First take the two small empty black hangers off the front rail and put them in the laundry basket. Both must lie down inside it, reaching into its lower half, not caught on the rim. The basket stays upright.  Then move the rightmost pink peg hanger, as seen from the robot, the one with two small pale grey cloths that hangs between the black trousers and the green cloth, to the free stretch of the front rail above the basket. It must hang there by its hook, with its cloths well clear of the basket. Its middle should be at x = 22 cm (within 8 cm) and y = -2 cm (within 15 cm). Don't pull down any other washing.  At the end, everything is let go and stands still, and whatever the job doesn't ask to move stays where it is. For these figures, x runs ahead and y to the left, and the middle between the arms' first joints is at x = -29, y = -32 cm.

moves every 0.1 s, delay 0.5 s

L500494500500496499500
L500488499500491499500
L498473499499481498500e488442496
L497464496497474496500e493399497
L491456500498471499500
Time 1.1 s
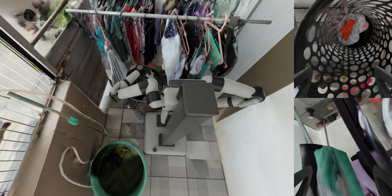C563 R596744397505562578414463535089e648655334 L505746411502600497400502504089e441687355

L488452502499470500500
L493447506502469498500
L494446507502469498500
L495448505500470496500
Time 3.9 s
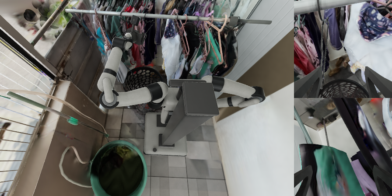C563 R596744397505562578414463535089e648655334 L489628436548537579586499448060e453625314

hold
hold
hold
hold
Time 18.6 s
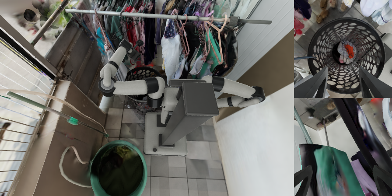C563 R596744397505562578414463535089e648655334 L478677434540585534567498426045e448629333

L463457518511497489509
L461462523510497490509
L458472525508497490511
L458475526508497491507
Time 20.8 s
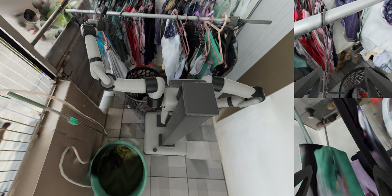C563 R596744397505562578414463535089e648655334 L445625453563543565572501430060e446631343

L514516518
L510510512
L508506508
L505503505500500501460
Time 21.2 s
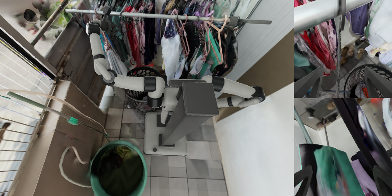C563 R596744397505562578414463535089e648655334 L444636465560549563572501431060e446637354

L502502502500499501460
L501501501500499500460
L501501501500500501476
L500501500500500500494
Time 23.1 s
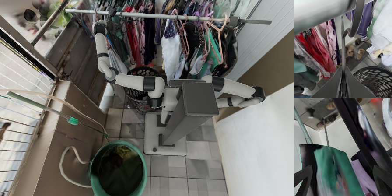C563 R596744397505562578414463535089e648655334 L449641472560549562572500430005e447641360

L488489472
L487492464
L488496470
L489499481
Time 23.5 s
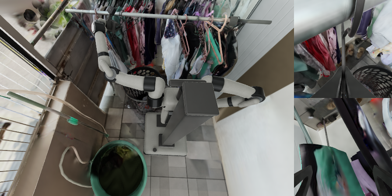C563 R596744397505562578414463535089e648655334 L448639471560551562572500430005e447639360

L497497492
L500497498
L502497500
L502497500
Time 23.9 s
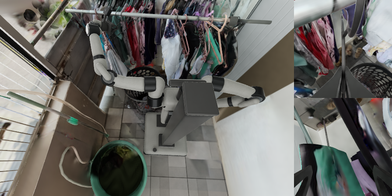C563 R596744397505562578414463535089e648655334 L443635461561549562572499430005e446636352

L502497500
L502497500
L502498500
L501498500
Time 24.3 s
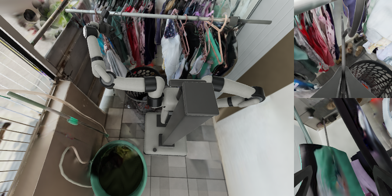C563 R596744397505562578414463535089e648655334 L441636457560550562572499431005e445634348

hold
hold
hold
hold
hold
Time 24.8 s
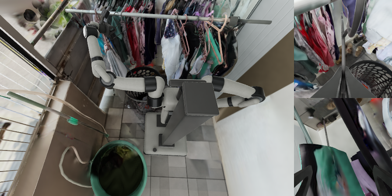C563 R596744397505562578414463535089e648655334 L442635458561549562572500430005e445634347

hold
L508503496499501501506
L516506493498502502500
L532514485497503504500
L544518479496504505500
L547521476495504507500
L542524477494503509500
L533537480490501511500
L526546482488499513500
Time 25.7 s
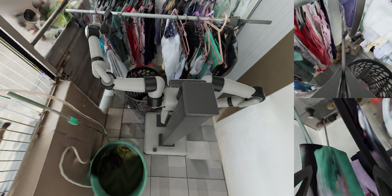C563 R596744397505562578414463535089e648655334 L447638455562552559570499428005e446633344

L516556485486498515500
L512560486485497516500
L510563488484496517500
L514569488483497516500
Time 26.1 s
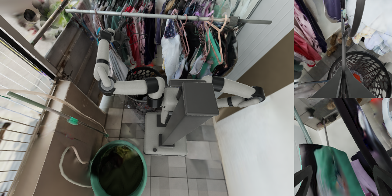C563 R596744397505562578414463535089e648655334 L466649446559563550565499424005e447628334

L513567489485498514500
L512566489486499513500
L510566490488499512500
L510567491489499510500
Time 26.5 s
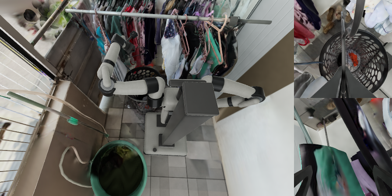C563 R596744397505562578414463535089e648655334 L472671439541583537568500427005e447629335

L508567492491499508500
L507566493493500507500
L505567493494500505500
L503568493496499503500
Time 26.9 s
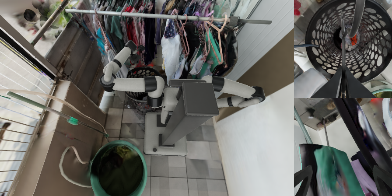C563 R596744397505562578414463535089e648655334 L476698434520596520571500429005e445637347

L501568495498499502500
L501568495
L500569495498501501500
L501569494
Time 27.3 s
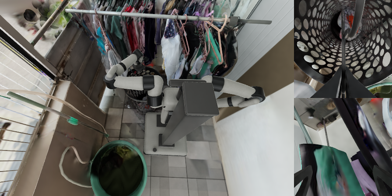C563 R596744397505562578414463535089e648655334 L480724431509599509571500430005e444650358

L503568495
L503568494499500500500
L502568494
L503568494499500501500
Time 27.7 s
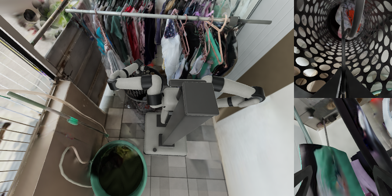C563 R596744397505562578414463535089e648655334 L479751429506600507572500430005e444665364

L505568494
L506567493498501500500
L507567493
L507566494e532546503
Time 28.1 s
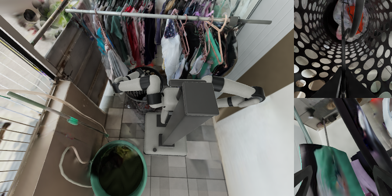C563 R596744397505562578414463535089e648655334 L479778428505600505572500431005e448682367

L509561495499500499500e534542503
L509555494
L510544496
L508535500
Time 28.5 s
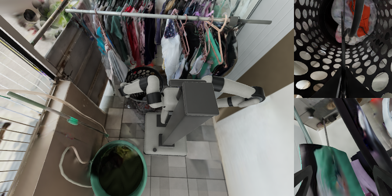C563 R596744397505562578414463535089e648655334 L478806427502600504572501430005e456698369

L507523501
L508514500
L506506501
L505503500
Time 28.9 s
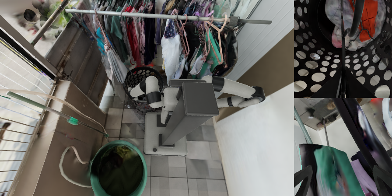C563 R596744397505562578414463535089e648655334 L478829425502600503572501430005e468713371

L502501499
hold
L501501499
hold
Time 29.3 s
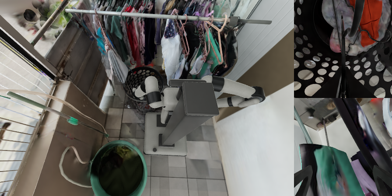C563 R596744397505562578414463535089e648655334 L479838425502600504572501430005e477718373

hold
hold
hold
hold
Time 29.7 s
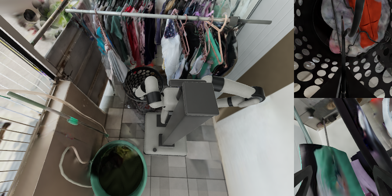C563 R596744397505562578414463535089e648655334 L479838426503600504572501430005e477718373

hold
hold
hold
hold
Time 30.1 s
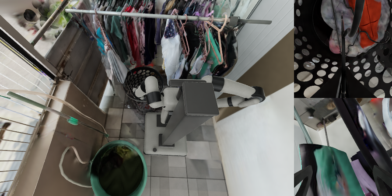C563 R596744397505562578414463535089e648655334 L479838425503600504572500430005e477718373

hold
L501500500500500501540
L501500500500500501540
L499500501500500501528
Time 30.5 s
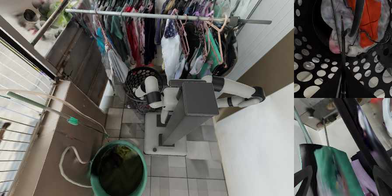C563 R596744397505562578414463535089e648655334 L479838425503600503572500430005e477718373

L497499501500500501508
L498499501
L499499502
L498499501
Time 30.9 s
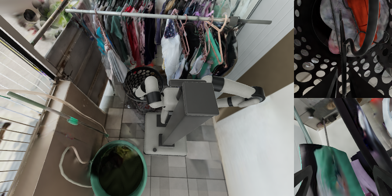C563 R596744397505562578414463535089e648655334 L480838425503600503572500430027e478718374

hold
hold
hold
hold
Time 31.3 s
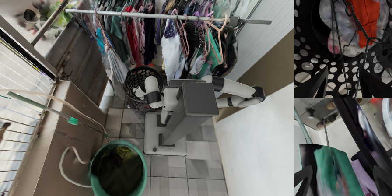C563 R596744397505562578414463535089e648655334 L480839425503600503571500430044e478718374

hold
hold
hold
hold
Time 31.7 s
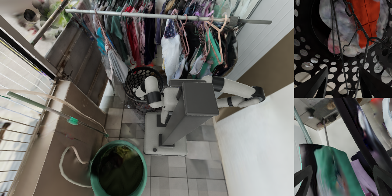C563 R596744397505562578414463535089e648655334 L480839425503600503571500430044e478718374

hold
hold
hold
hold
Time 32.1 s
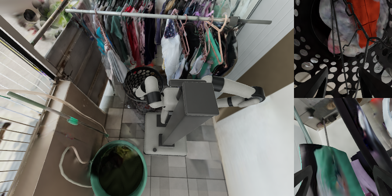C563 R596744397505562578414463535089e648655334 L480839425503600503571500430044e478718374

hold
hold
hold
L503491501
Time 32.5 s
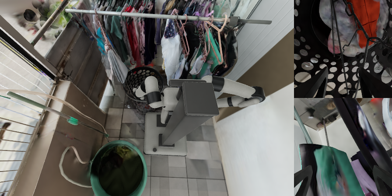C563 R596744397505562578414463535089e648655334 L480839425503600503572500430044e478718374

L505482503
L506461508501501500506
L505444511501501501506
L503434513502506503506
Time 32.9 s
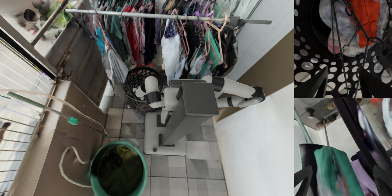C563 R596744397505562578414463535089e648655334 L480839425503600503572500430044e477718373

L501432512503511505500
L500432509504518507500
L498432509504524509500
L497430510504528510500
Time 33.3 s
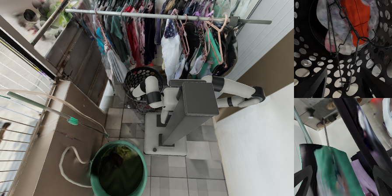C563 R596744397505562578414463535089e648655334 L485828425504600501571498430048e470713372

L497428513505529509500e484443500
L498427514505528509500e487442496
L498429510505528509500
L501429510505529509500
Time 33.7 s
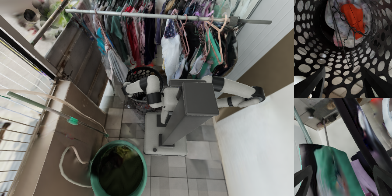C563 R596744397505562578414463535089e648655334 L488802427498600504555504417052e458697372

L501427512505529509500
L503427512505529508500
L504428508505528508500
L507430504505527506500
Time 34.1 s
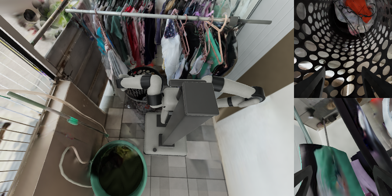C563 R596744397505562578414463535089e648655334 L488774430489599512515514402052e452674372

L510432501505527504500
L512435497505526503500
L514436495506524501500
L520436493506524499500
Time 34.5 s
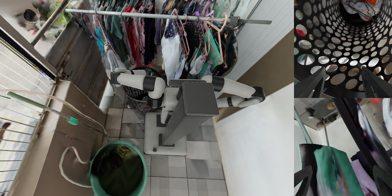C563 R596744397505562578414463535089e648655334 L491746433486596524471519406052e450651364

L523437490506523497500
L527440486505523495500
L529441485505522494500
L532440484505522493500
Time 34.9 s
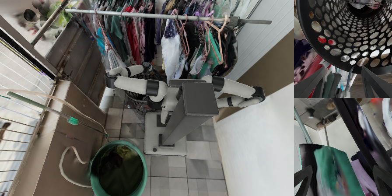C563 R596744397505562578414463535089e648655334 L497720431494594534436523426052e449637349

L532441483504523492500
L532442484504523492500
L530442485505522492500
L533442484505523492500
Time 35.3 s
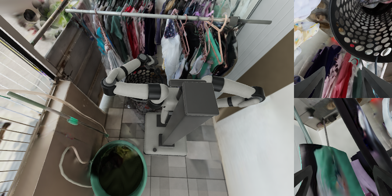C563 R596744397505562578414463535089e648655334 L507695427512591540417531454052e450630336

L534443483505523493500
L536445484505521494500
L538447484505519494500
L541453487505515497500
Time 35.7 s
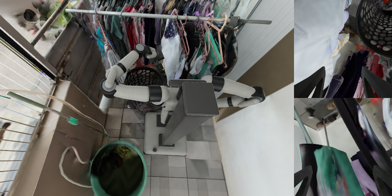C563 R596744397505562578414463535089e648655334 L520671419535586537411543484052e451627332

L543457489506512499500
L549462490508507500500
L552466493509502501500
L558474496510496505500e521485527
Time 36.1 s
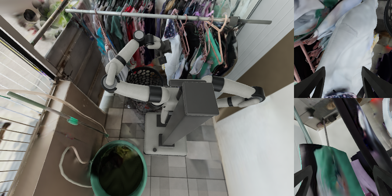C563 R596744397505562578414463535089e648655334 L534647412554579529416553514052e453624337

L563478499510490506500e529482528
L564485498510488507500
L564488497511487508500
L547493497509491507500
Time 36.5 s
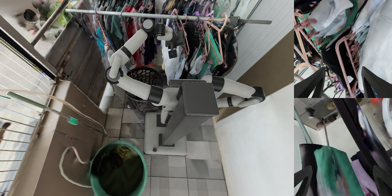C563 R596744397505562578414463535089e648655334 L551630408560575529420553529052e458619346

L531495498506494505500
L512498501502497503500
L503500502e503501506
hold
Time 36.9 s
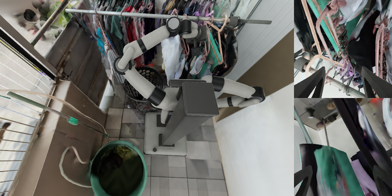C563 R596744397505562578414463535089e648655334 L576621408549572549413544522052e470612355

L499501501
hold
hold
hold
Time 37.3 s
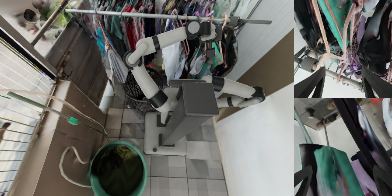C563 R596744397505562578414463535089e648655334 L587619407541571557409538518052e481607358

hold
hold
hold
hold
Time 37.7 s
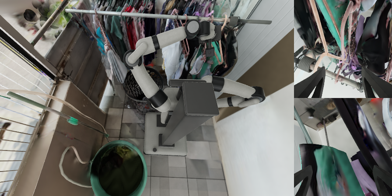C563 R596744397505562578414463535089e648655334 L586619408540571557409538517052e481607359

hold
hold
hold
hold
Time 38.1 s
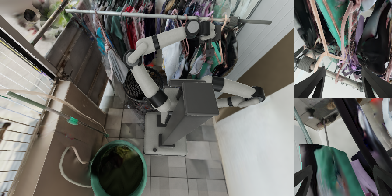C563 R596744397505562578414463535089e648655334 L586619408540571557409537517052e481607359

hold
hold
hold
hold
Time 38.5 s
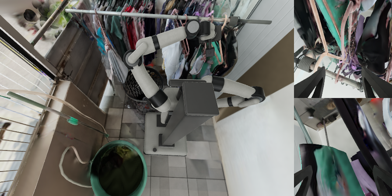C563 R596744397505562578414463535089e648655334 L586619408540571557409537517052e481607359

hold
hold
hold
hold
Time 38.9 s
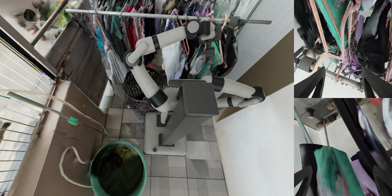C563 R596744397505562578414463535089e648655334 L586619408540571557409537517052e481607359

hold
hold
hold
hold
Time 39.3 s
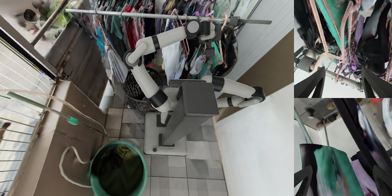C563 R596744397505562578414463535089e648655334 L586619408540571557409537517052e481607359

hold
hold
hold
hold
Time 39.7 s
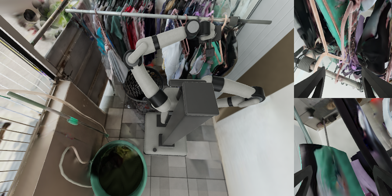C563 R596744397505562578414463535089e648655334 L586619408540571557409537517052e481607359

hold
hold
hold
hold
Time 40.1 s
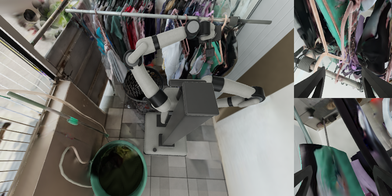C563 R596744397505562578414463535089e648655334 L586619408540571557409537517052e481607359

hold
hold
hold
hold
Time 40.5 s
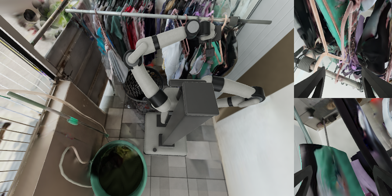C563 R596744397505562578414463535089e648655334 L586619408540571557409537517052e481607359

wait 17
L503506505
L506511509500499500500
L514522519
L521532527500499499500
L520533524
L516525520
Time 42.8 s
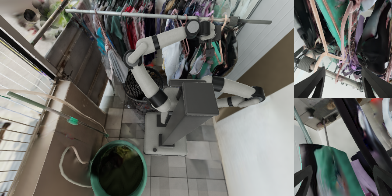C563 R596744397505562578414463535089e648655334 L586619408540571558409537518052e482608359

L511515514
L507510509
L503504504499500499460
L501501502500499499460
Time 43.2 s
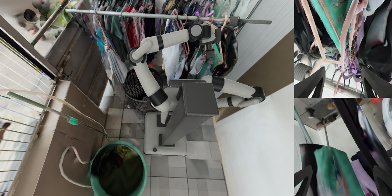C563 R596744397505562578414463535089e648655334 L592629416538571559408536517052e486609364

L501500502500499499463
L501501501500500499484e499502504
hold
hold
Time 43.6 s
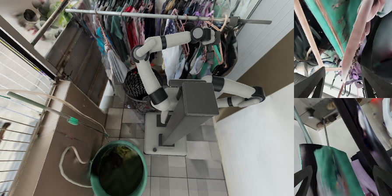C563 R596744397505562578414463535089e648655334 L596634420539571559408536517045e489611369

hold
hold
hold
hold
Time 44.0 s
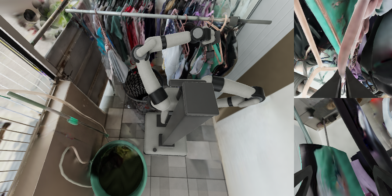C563 R596744397505562578414463535089e648655334 L596634421539571559408537516005e489611369

hold
hold
hold
hold
